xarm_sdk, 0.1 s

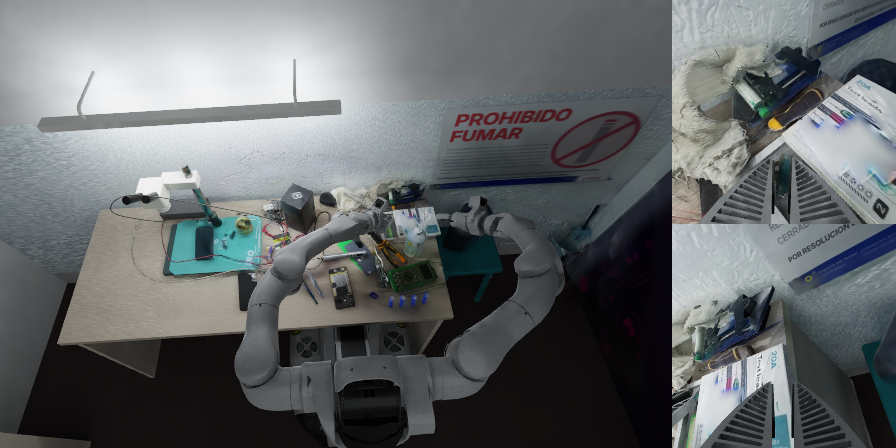R 676 -390 57, 59 38 -71, -8 -85 -52, 19. L 708 -178 34, 53 -45 -72, -65 -76 0, 16. Camera -146 49 1367, 53 -1 -85, -6 -100 -2
right.set_servo_cartesian([676.2, -390.0, 57.3, -143.8, -28.4, -24.5])
right.set_gripper_position(132)
left.set_servo_cartesian([707.8, -177.6, 34.1, 179.8, -43.8, -40.1])
left.set_gripper_position(111)

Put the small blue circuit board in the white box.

right.set_servo_cartesian([676.1, -390.1, 57.2, -143.9, -28.4, -24.4])
right.set_gripper_position(128)
left.set_servo_cartesian([707.9, -178.5, 28.9, 179.9, -43.8, -40.6])
left.set_gripper_position(204)
